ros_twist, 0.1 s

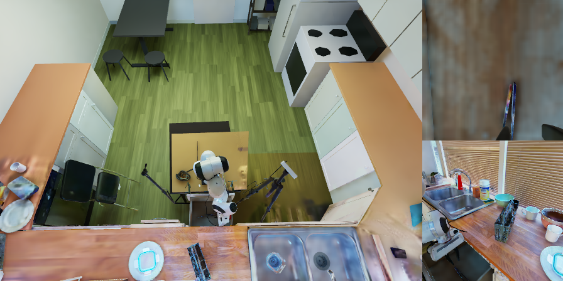R 321 26 -106, -1 -40 -92, 100 4 -3, 32. Camera 576 -22 1701, -48 3 -88, 7 100 0

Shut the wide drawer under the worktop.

twist: {linear: {x: -0.039, y: 0.010, z: 0.179}, angular: {x: 0.00, y: 0.00, z: 0.00}}
gripper: {position: 0.004}
